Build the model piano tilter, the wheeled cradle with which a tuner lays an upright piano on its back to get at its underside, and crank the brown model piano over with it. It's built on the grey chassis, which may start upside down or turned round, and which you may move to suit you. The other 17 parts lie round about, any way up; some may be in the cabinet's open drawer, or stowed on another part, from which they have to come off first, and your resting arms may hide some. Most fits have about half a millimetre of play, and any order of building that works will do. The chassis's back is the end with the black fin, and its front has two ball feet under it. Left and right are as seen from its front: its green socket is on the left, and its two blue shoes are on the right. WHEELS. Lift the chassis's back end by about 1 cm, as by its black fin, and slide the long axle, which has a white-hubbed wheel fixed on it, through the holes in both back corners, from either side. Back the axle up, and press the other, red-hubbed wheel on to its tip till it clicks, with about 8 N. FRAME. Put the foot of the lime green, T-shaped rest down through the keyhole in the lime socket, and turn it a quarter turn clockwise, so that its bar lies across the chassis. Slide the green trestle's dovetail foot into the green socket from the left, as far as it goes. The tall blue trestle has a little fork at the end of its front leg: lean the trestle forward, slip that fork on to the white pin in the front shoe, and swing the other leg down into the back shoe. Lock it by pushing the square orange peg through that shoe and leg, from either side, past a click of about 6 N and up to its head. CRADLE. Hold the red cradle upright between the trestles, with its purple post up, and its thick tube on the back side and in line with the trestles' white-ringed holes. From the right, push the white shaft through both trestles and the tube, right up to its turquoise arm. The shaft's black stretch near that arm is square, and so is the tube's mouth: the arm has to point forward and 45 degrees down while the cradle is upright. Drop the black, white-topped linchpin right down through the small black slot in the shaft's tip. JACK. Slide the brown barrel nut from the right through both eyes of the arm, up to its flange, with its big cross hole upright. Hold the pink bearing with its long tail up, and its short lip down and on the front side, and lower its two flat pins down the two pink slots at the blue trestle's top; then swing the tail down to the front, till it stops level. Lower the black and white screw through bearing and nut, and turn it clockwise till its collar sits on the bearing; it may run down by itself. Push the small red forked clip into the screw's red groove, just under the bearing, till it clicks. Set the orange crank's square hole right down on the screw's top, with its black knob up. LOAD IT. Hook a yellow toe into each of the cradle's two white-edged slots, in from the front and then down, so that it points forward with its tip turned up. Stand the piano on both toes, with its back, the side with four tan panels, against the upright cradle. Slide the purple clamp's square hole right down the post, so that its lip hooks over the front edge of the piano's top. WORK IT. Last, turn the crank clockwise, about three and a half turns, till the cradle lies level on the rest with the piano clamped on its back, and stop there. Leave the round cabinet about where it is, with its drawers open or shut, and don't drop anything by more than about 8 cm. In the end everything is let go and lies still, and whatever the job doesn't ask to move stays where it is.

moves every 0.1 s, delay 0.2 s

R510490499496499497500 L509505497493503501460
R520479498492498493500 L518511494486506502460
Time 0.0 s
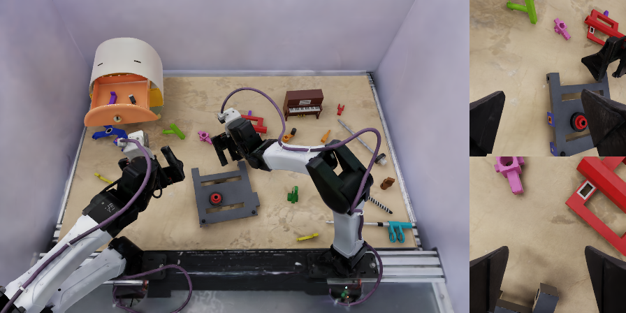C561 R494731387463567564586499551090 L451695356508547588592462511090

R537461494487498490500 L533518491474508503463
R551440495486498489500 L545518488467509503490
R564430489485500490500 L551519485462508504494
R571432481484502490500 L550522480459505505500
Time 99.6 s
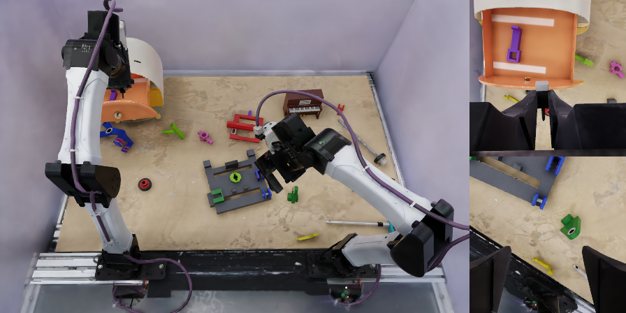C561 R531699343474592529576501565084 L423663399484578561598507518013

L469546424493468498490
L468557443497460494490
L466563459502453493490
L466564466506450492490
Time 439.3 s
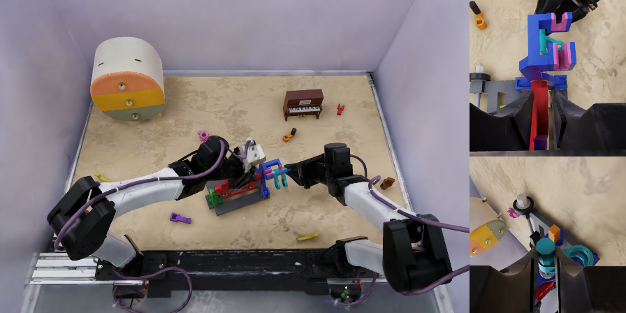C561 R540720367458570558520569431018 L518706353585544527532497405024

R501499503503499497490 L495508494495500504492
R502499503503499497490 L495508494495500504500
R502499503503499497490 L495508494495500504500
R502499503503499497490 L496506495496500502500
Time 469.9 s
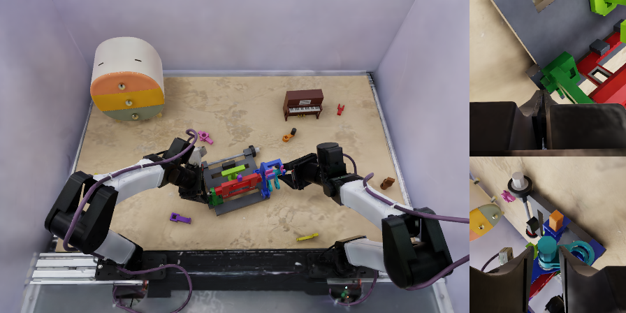C561 R533719364450568553523570433030 L480734344552585512585448494000

L508500504
L506499503
L500500500500500500500
hold
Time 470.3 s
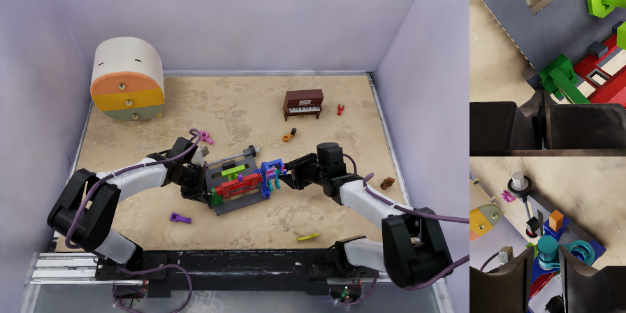C561 R533719364450568553523570433030 L481735344551585511586449495000

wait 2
L495496499
L489493497
L479489498499495500500
L469486497498490501500
L461486497495484501500
L458490494493480502500
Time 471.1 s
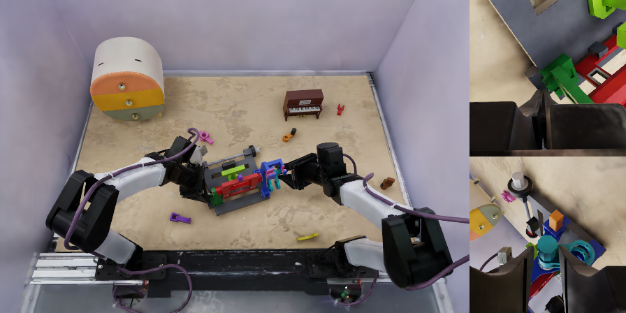C561 R533719364450568553523570433030 L479733345551585513586449497000

L447495491490472505536
L438496490489465508536
L428497489491459513530
L423498488492456517500
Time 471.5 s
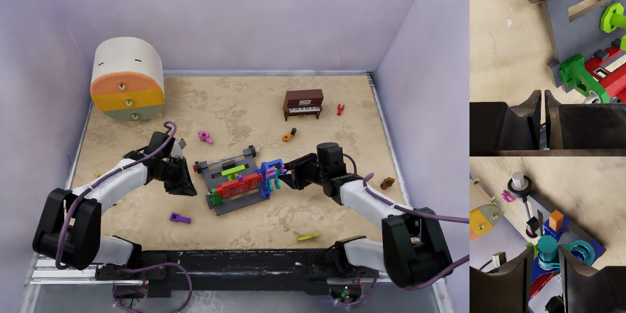C561 R533719364450568553523570433030 L465727349545586525584450519033

L424504484490455518500
L425509481487454517500
L427514478484453515500
L429515477483452513500
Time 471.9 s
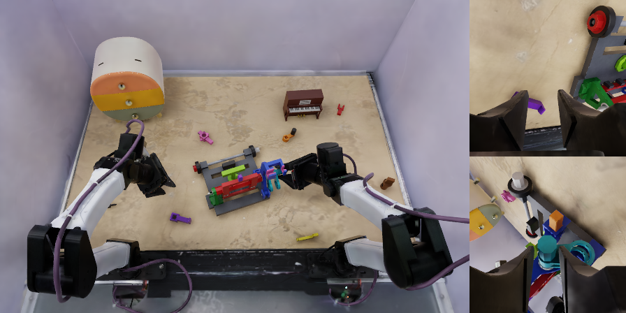C561 R533719364450568553523570433030 L446723351524590537576459550035

L431514476483452511500
L434512477484452510500
L434511479484452509500
L435509481484452509500
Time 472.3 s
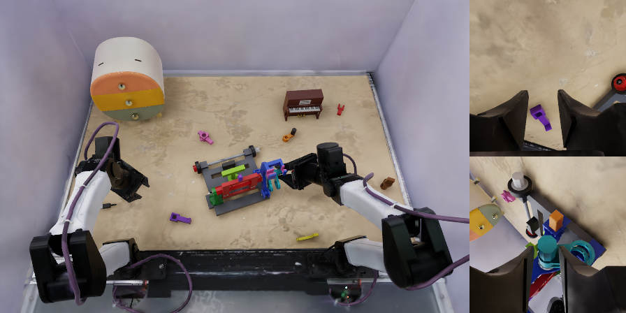C561 R533719364450568553523570433030 L425726348498595531548473584035

L439506484486456509500
L444505484487460508500
L456504483489468507500
L464503483490474506500
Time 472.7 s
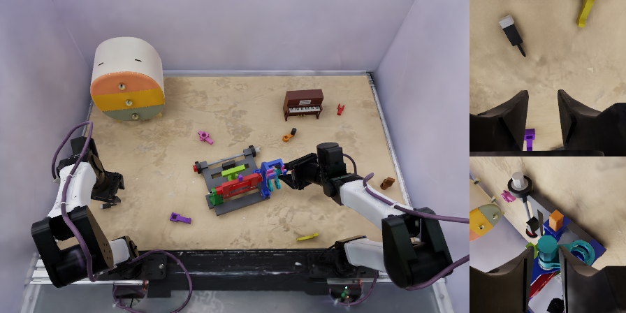C561 R533719364450568553523570433030 L404729346480597512502488599035

L478502484491483504500
L487501486493490503500
L494500486494494502500
L496500486494496502500
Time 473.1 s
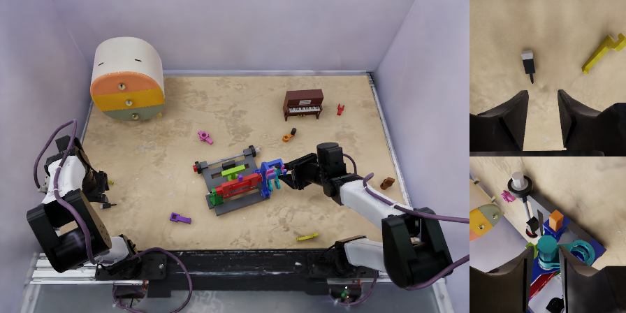C561 R533719364450568553523570433030 L396730345475597504485492598035

L497500486494496501500
L497500487495497501500
L497500488495497501500
L498500492497498501500
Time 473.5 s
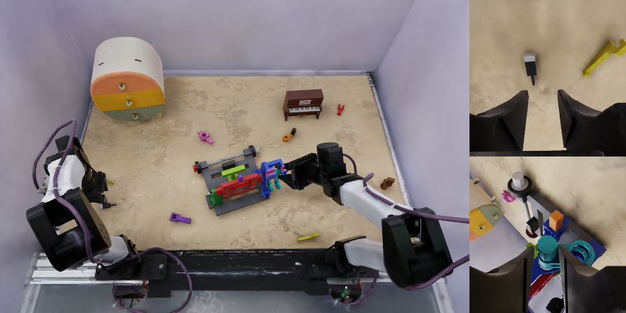C561 R533719364450568553523570433030 L395730344474597502482493598035

L499500495
hold
hold
hold
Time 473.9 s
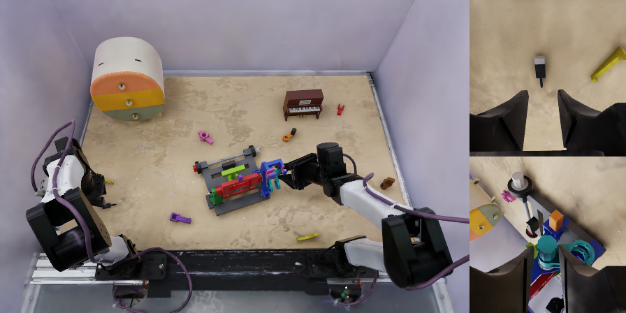C561 R533719364450568553523570433030 L395730341474596498480497598035

hold
L499508500
L498515500501499501500
L498515500
L499520499
L498520499501500501500
L498522499
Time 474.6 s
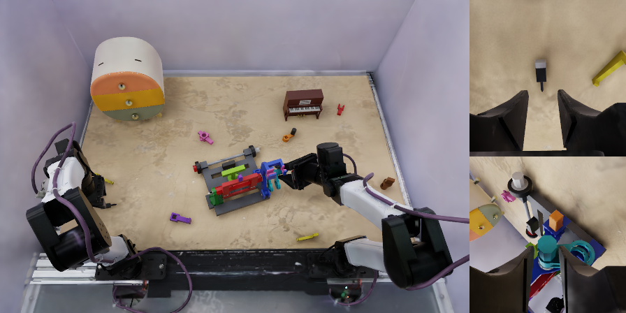C561 R533719364450568553523570433030 L394731341473596498479496598035

L498520499501499501500
L498517500
L498516500
L498516500
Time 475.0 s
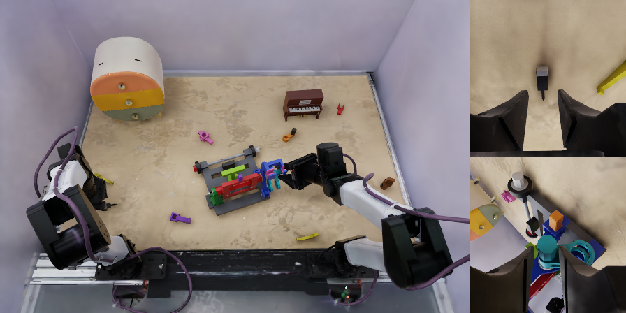C561 R533719364450568553523570433030 L394736340472596499479495598035

L498517499500500501500
L499515499
L500512499
L500509499
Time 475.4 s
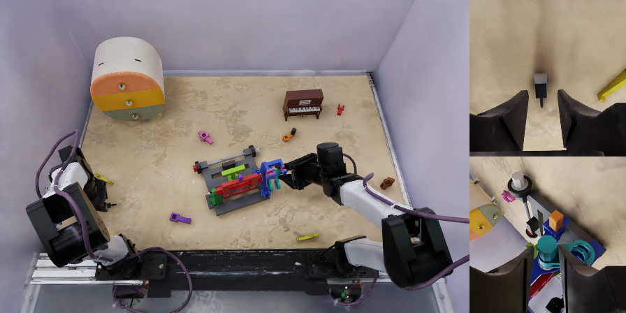C561 R533719364450568553523570433030 L393738340472596499478494597035

L500508499
L501508498
L502508497
L502507497
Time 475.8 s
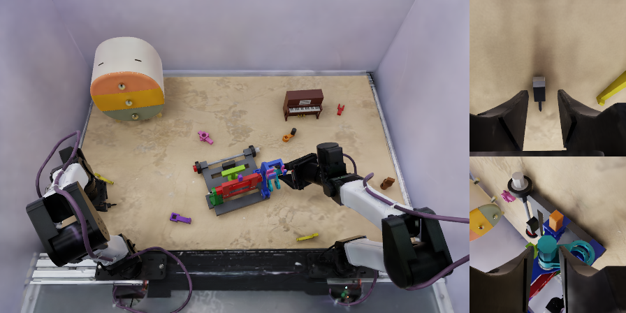C561 R533719364450568553523570433030 L393739341471596500478493597035

L501503499
hold
hold
hold
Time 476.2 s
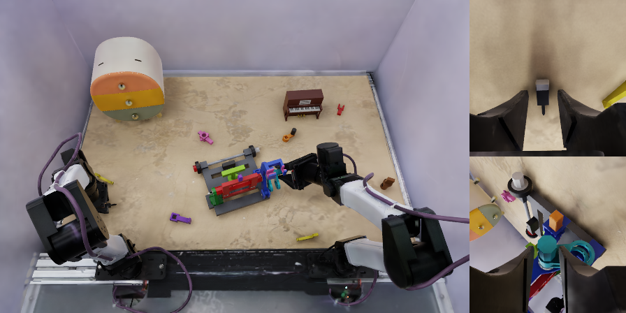C561 R533719364450568553523570433030 L393741340471596499478494597035

L501500499500500500464
L500500500500500500464
L501500499500500500477
L500500500500500500488
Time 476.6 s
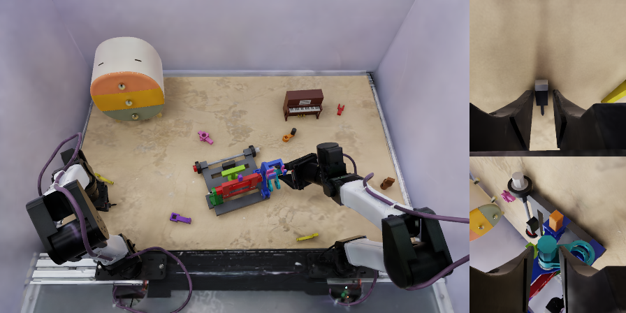C561 R533719364450568553523570433030 L393741340471596499478494597018

L500500500500500500488
L500500500500500500488
L501493499
L501487499
L503474500500502500490
L505461502500504500490
L519461511501518500490
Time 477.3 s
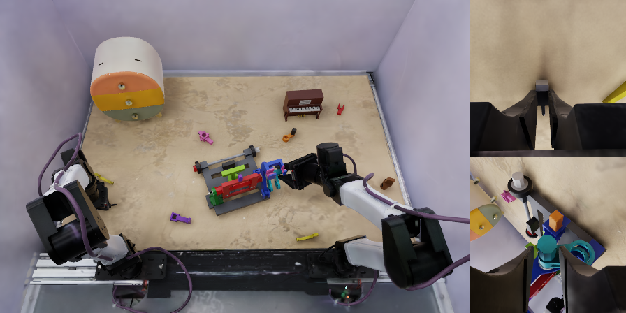C561 R533719364450568553523570433030 L393741339471596498478495597013

L534469516500531499490
L550483516498542498490
L554490516497547498490
L552493518498547498490
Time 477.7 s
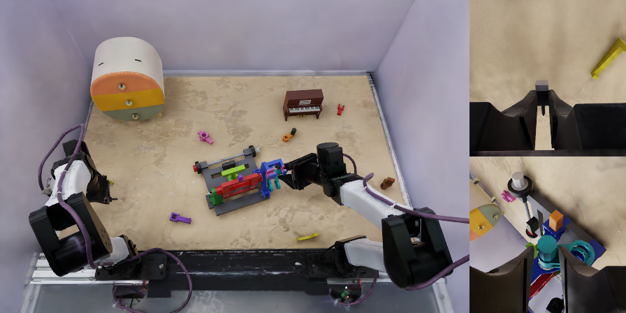C561 R533719364450568553523570433030 L398732343470595504494494600013

L552495520499548497490
L548499521500544497490
L545503523501541497490
L538504523502533497490
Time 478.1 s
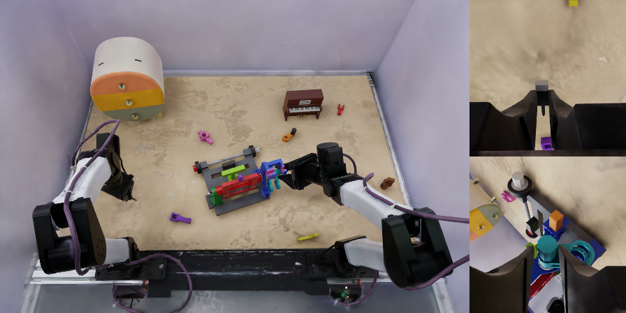C561 R533719364450568553523570433030 L414732347475596512539499592013

L532504522503528497490
L525501519504521497490
L521500518504516496490
L516498514504511496490
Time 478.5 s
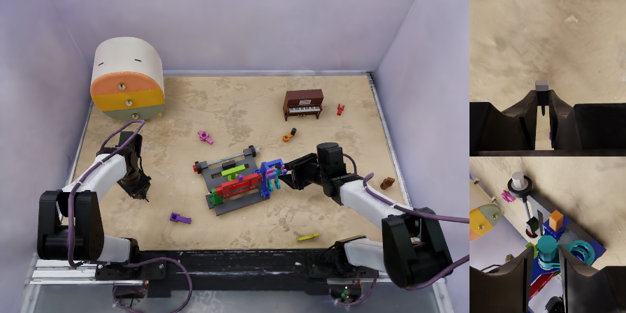C561 R533719364450568553523570433030 L425735350480596517566501575013

L512497512503508496490
L510496510503505497490
L509496509502504497490
L509496508502504497490
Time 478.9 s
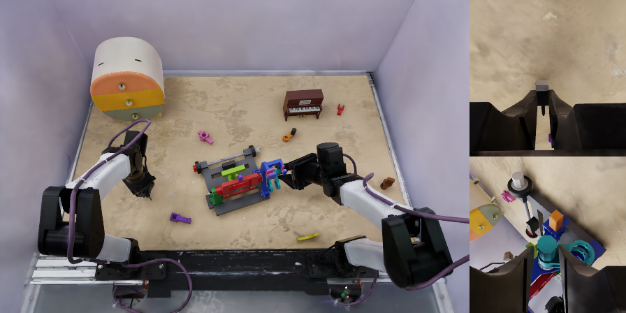C561 R533719364450568553523570433030 L427736352482596520572499569013

L508496508502504497490
L508495508502503497490
L506495508502502497490
L504497505
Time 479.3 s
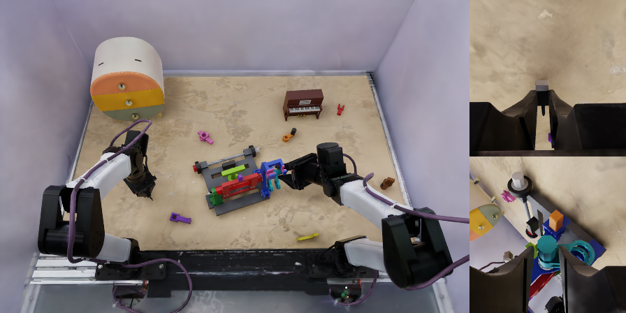C561 R533719364450568553523570433030 L428736352483596520574499568013

L501499502
hold
hold
hold
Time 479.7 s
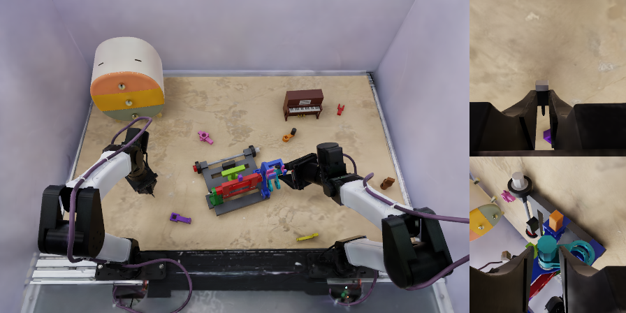C561 R533719364450568553523570433030 L430735354486596522575496566013

hold
L498503499
L498506500
L498506500
L498509499
L497510498
L497510497
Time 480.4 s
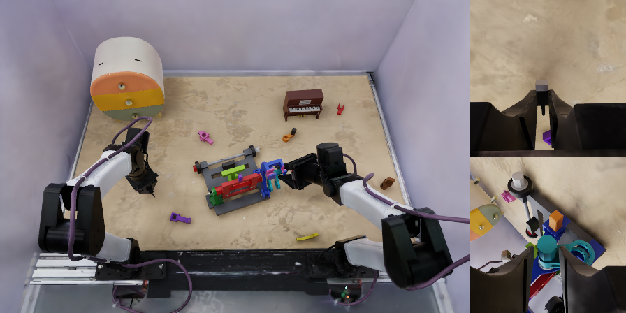C561 R533719364450568553523570433030 L430736355486596523575495566013

L497512495498499501490
L497514493
L496513492498499501490
L496513492
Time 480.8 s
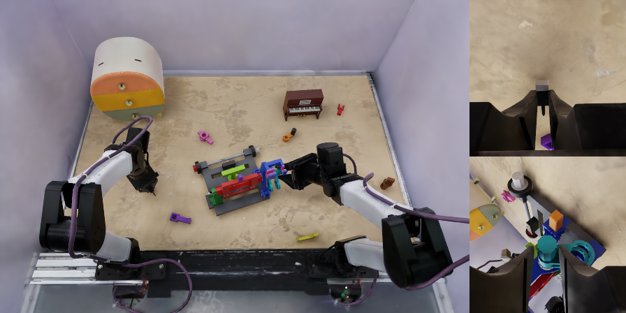C561 R533719364450568553523570433030 L430737356486596524575495566013

L496513492
L497512493
L496510493
L496508493
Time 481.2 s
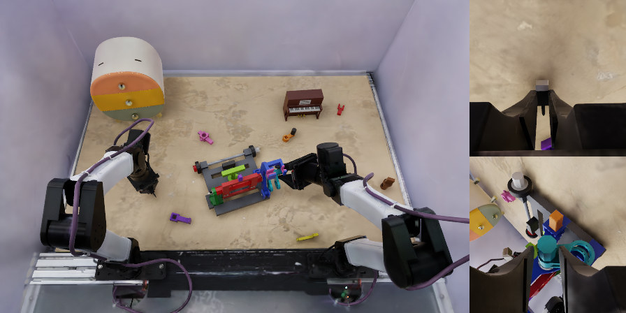C561 R533719364450568553523570433030 L430739356486596524575495566013

L496506493
L496506492
L496506492497499501490
L497506492498499501490
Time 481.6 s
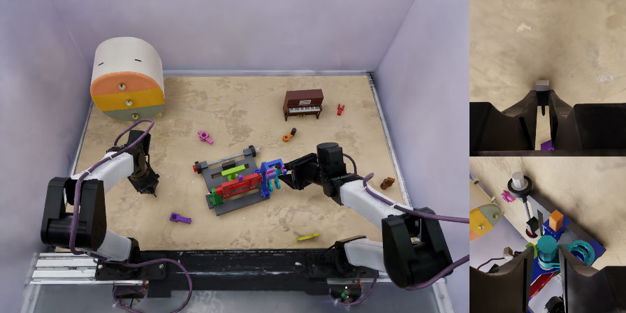C561 R533719364450568553523570433030 L430740356486596524575495566013

L497503495
L497502497
L500500500500500500490
hold
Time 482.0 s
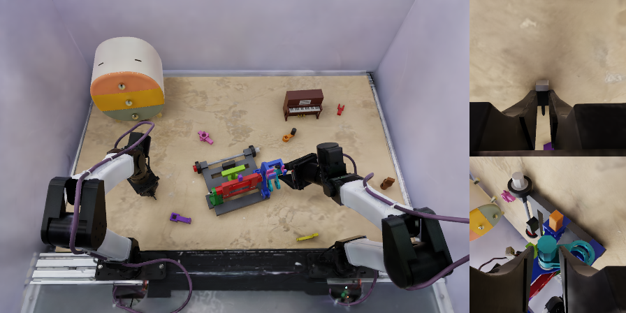C561 R533719364450568553523570433030 L430741354486596522575496566013

hold
hold
L500500500500500500514
L500500500500500500514
L500500500500500500513
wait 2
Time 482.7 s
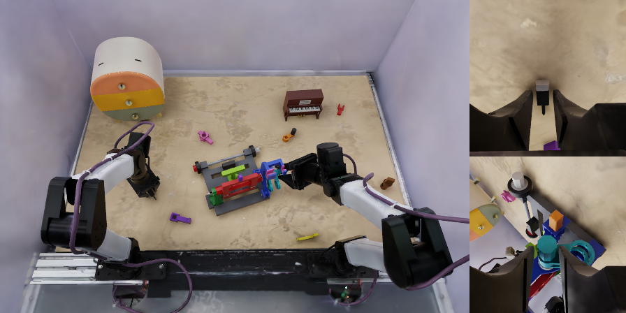C561 R533719364450568553523570433030 L430741354486597522575496566025

hold
L501493499
L502486498
L504472496
L505458496
L502460503490500493500
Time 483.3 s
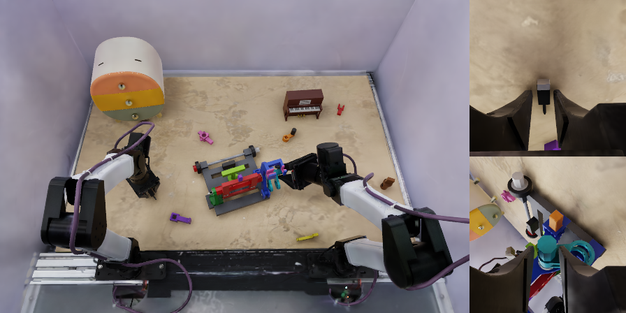C561 R533719364450568553523570433030 L429741353486597521575497566026

L497470505478500486500
L496487502469500479510
L496498493465501475510
L504497486471503475507
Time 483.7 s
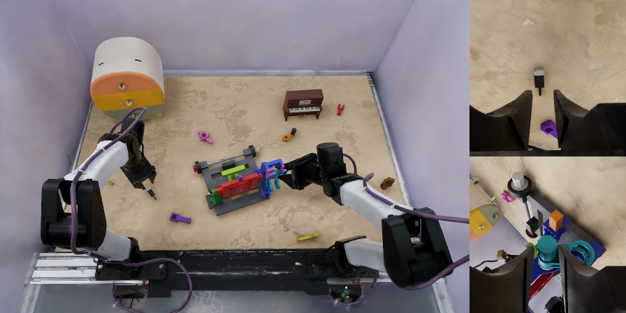C561 R533719364450568553523570433030 L428731358491599514574497568027

L508491488479503477500
L510488490487503484500
L510488491492502489500
L510489492495501493500
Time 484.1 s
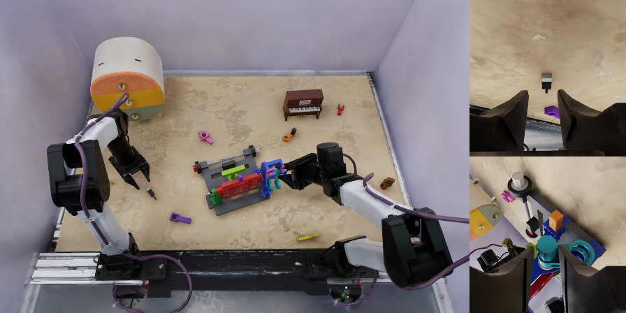C561 R533719364450568553523570433030 L425734358509599488573501569035

L508490494497501495500
L507491496497500496500
L506491497498500496500
L505492498498500497500
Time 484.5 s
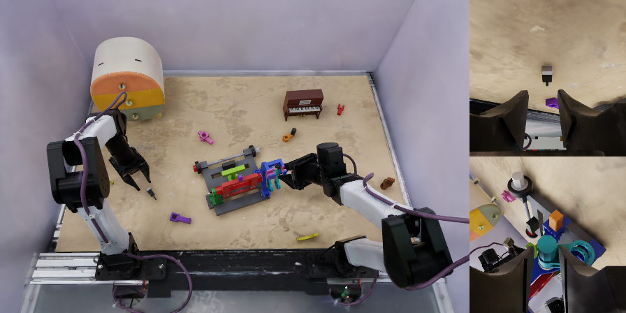C561 R533719364450568553523570433030 L426733356514598484574500568035

L504495499
L502497499
hold
hold
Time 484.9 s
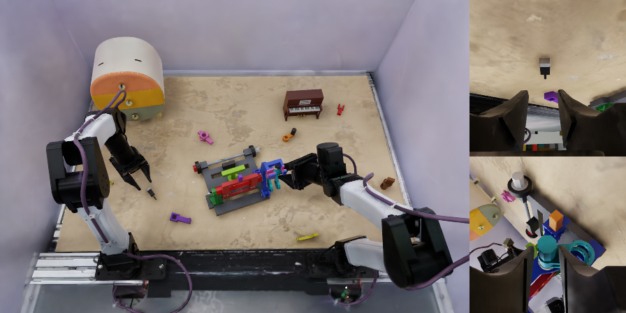C561 R533719364450568553523570433030 L427731356517597483574499568035

hold
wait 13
L501509501
L503516500
L503516499
